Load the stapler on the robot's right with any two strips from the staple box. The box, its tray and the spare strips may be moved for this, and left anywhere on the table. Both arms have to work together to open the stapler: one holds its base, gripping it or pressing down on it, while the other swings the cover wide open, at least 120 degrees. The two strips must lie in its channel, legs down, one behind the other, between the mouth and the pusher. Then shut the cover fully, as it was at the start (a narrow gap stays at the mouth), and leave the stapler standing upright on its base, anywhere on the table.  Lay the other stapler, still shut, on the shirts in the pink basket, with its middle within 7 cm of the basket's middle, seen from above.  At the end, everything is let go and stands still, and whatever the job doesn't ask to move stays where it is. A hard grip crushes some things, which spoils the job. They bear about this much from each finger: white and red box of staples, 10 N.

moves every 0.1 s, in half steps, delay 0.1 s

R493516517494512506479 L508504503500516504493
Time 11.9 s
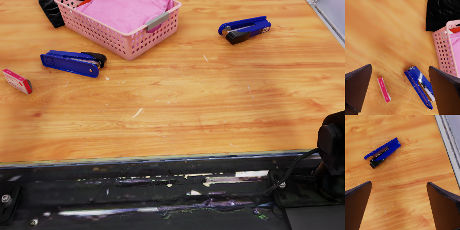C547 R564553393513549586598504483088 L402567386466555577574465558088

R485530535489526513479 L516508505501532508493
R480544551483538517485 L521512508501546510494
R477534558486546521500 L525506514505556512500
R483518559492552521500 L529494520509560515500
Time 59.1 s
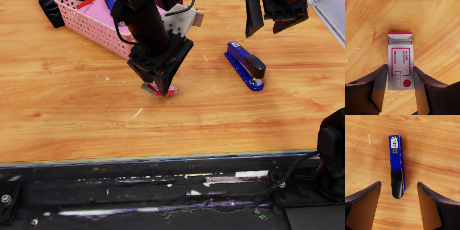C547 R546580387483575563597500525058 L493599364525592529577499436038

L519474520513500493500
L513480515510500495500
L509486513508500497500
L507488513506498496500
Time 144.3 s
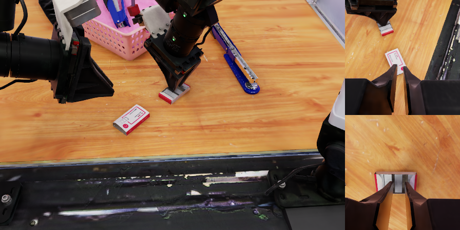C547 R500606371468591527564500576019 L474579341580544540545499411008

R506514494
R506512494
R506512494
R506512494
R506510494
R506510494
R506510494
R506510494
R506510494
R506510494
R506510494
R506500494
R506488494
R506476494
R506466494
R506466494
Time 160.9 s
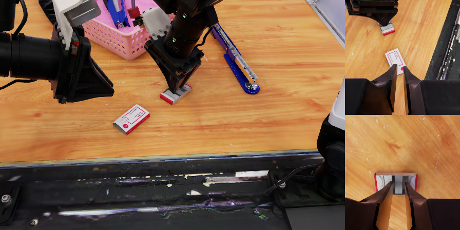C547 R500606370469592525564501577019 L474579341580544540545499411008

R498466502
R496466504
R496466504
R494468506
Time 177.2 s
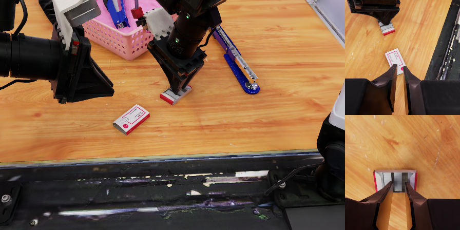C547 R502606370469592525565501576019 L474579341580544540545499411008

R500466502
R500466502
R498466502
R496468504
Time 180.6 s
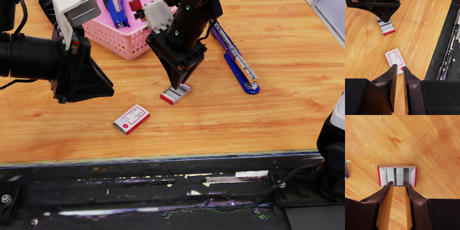C547 R501602369469591526565501576019 L474579341580544540545499411008

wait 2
R504500504500502500500
R507500509500504500500
R507508509
R507516509
R506520506
R504522506
R504524506
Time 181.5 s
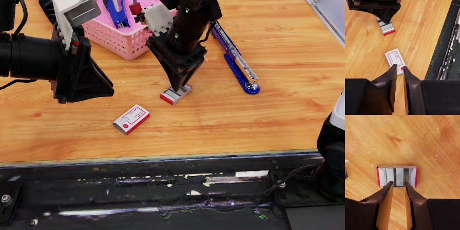C547 R502604369470592525565501576019 L474579341580544540545499411008

R501518508
R501518510
R499516510
R501514510
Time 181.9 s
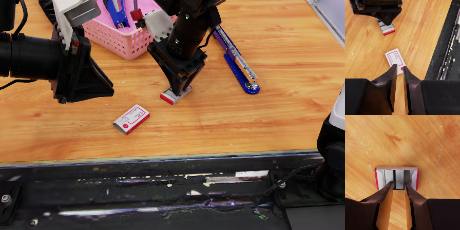C547 R502606369470592525565501576019 L474579341580544540545499411008

R501512510
R501512510
R501512508
R501512508
R501512508
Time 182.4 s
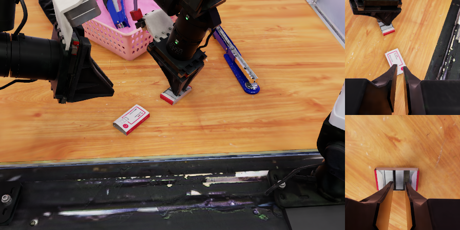C547 R502607369470592525565501576019 L474579341580544540545499411008

R501512508
R502510506
R502510506
R504510504
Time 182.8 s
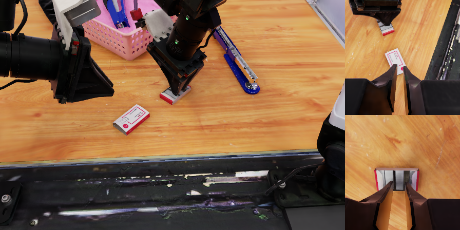C547 R501607369469592525565501576019 L474579341580544540545499411008

R504510504
R504510504
R504510504
R504510504
R504510504
R504510504
R504500504
R504488504
R506476504
R504466504
R504466504
R504468504
R504468506
R502468506
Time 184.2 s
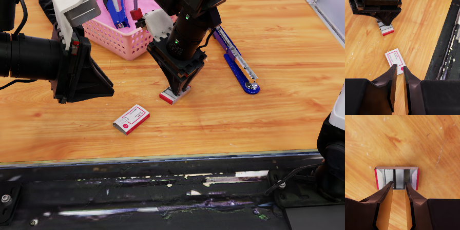C547 R502607369470592525565501576019 L474579341580544540545499411008

R501468508
R501468508
R499470508
R497474508
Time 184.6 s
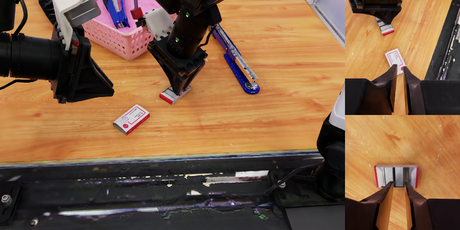C547 R502605369470592524565501576019 L474579341580544540545499411008

R498484506
R498494502
hold
hold
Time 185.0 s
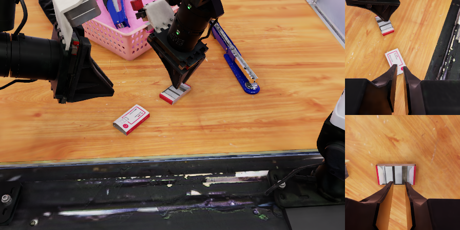C547 R502602370469591526565501576019 L474579341580544540545499411008

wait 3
R500512502
R500520500
R500524500
R500530500
R502536498
R506540494
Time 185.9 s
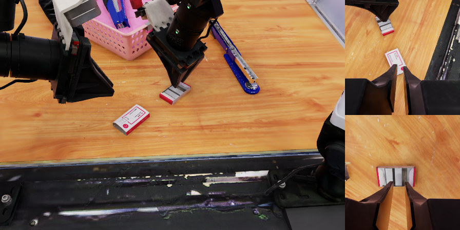C547 R501602370468591527565501576019 L474579341580544540545499411008

R507544492
R509544493
R507540492
R509536493
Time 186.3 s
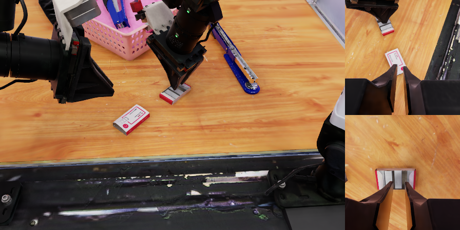C547 R501604371467590527565501576019 L474579341580544540545499411008

R509532493
R509530493
R509530491496500496500
R509530491496500496500
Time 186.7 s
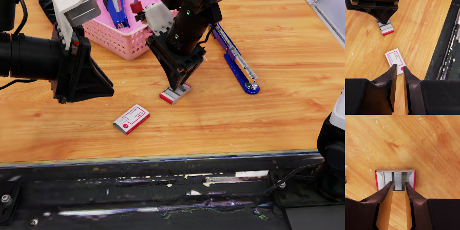C547 R501605371467590528565501576019 L474579341580544540545499411008

R509528493496500496500
R504516496
R504512496
R504512496
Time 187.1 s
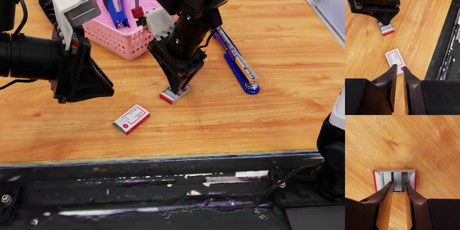C547 R501607370468591527565501576019 L474579341580544540545499411008

R504512496
R504512496
R504512496
R504512496
R504512496
R504512496
R504512496
R504512496
R504500496
R504488496
R504478496
R504466496
R504466496
R504468496
R502468500
R500468502
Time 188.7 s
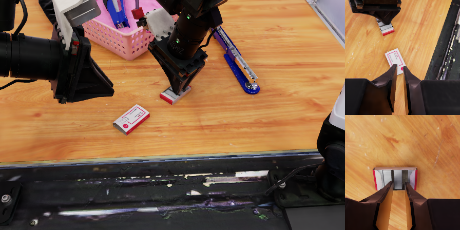C547 R502606369469592525565501576019 L474579341580544540545499411008

R498468502
R498468504
R496470506
R493472508
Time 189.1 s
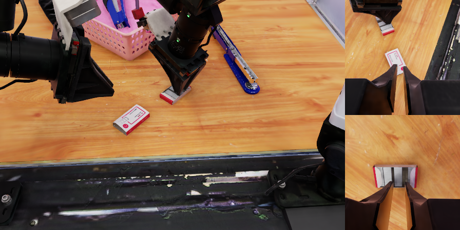C547 R502605369470592524565501576019 L474579341580544540545499411008

R496482506
R498494502
hold
hold
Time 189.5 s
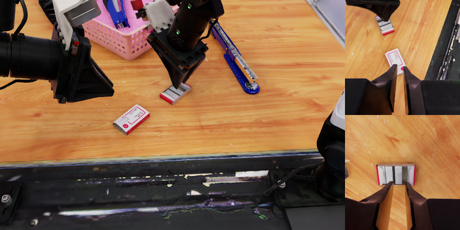C547 R502602370469591526565501576019 L474579341580544540545499411008

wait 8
R496504498
R494504494500498500500
R494512496
R496520498
R498524496
R500532494
R503536492
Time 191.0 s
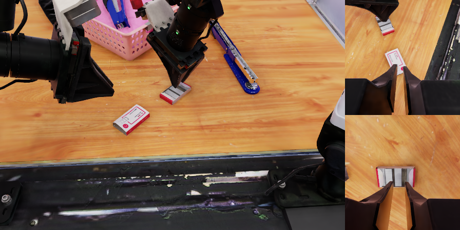C547 R501603370468591527566501575019 L474579341580544540545499411008

R503534492
R501532492
R501530492
R501526492
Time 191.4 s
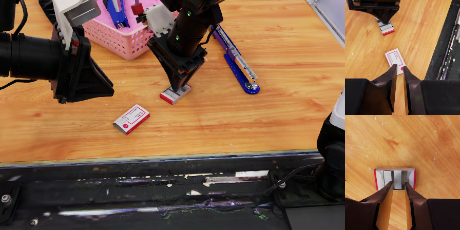C547 R501605370468591527566501575019 L474579341580544540545499411008

R503524492
R503520492
R503518492
R503518490
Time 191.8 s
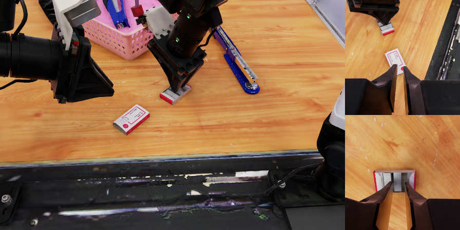C547 R501606370467590528566501575019 L474579341580544540545499411008

R505518490496498496500
R505516490
R503514492
R503512490
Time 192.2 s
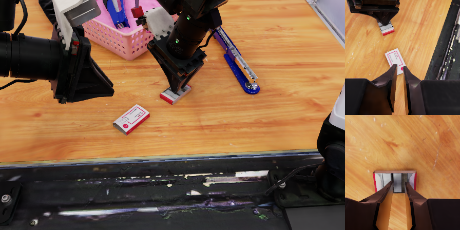C547 R501607370468591527566501576019 L474579341580544540545499411008

R505512492
R505512492
R505512492
R505512492
R505512492
R505512492
R505512492
R505512492
R505500492
R505488492
R505478492
R505466492
R505466492
R503468492
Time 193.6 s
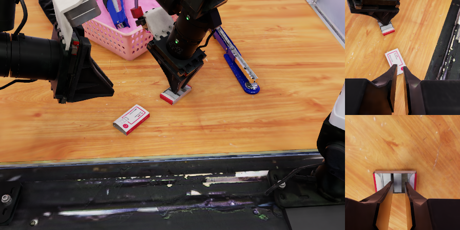C547 R501606370469591527565500576019 L474579341580544540545499411008

R498468498
R496468500
R496468502
R496468502
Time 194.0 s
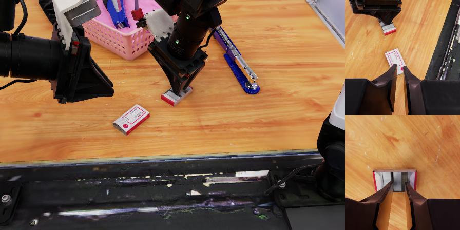C547 R502606369470592525565500576019 L474579341580544540545499411008

R494468506
R489470509504500506500
R489474509506500506500
R492486505504500504500
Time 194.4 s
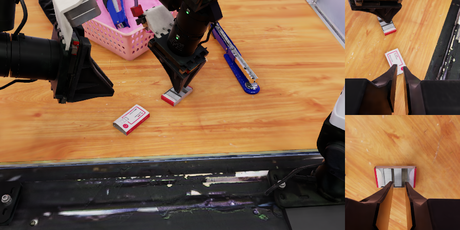C547 R502604369471592525565500576019 L474579341580544540545499411008

R496498502
hold
R500504500
R500504500
R500504500
R500504500
R500504500
hold
R500504500
hold
R506504504500500500515
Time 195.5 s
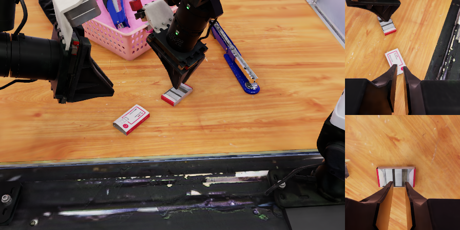C547 R502602369469592526565500576019 L474579341580544540545499411008

R511502507500500500515
R515502509500500500511
R521502514
R521502512
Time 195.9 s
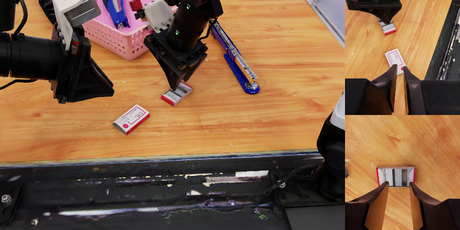C547 R502602370469592526565500576033 L474579341580544540545499411008

R521502514
R519502512
R515502507
R514502505
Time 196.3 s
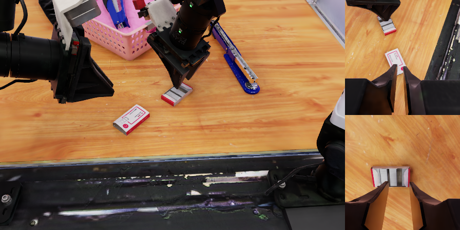C547 R503602371470592526565500576033 L474579341580544540545499411008

R510502503
R510502503
R510502501
R508502501
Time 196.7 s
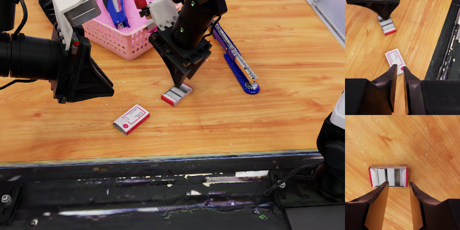C547 R504602372470592526565500576033 L474579341580544540545499411008

R504502496
hold
hold
R498496502
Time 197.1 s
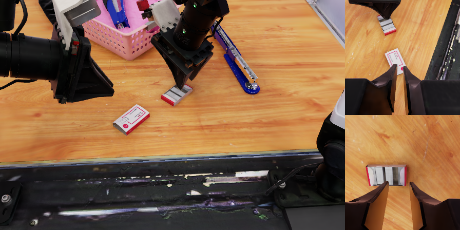C547 R505603371470592526565500576033 L474579341580544540545499411008

R498496502
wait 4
R500500502
R500508502
R500516502
R500520500
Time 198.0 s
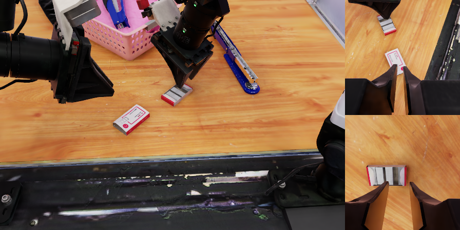C547 R505602372469591526565500576033 L474579341580544540545499411008

R502526498
R502528500
R502526500
R502528498
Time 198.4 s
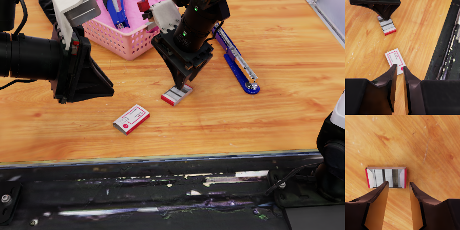C547 R505604372468591527565500576033 L474579341580544540545499411008

R504532498
R504532496494500496500
R504530496494500496500
R504528496494500496500
